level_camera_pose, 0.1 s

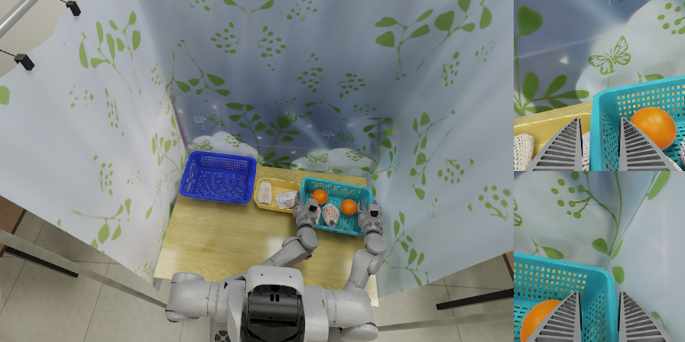R 553 1209 571, 26 49 84, 96 -21 -17, 53. L 252 1211 613, 12 45 89, 96 19 -23, 53. Camera 1333, 2 85 52, 100 -2 0
R638802393526549584596479483053 L563803403512545589596519477053

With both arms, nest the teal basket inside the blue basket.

R642804394528547584595476482039 L561805401509545589596520480039
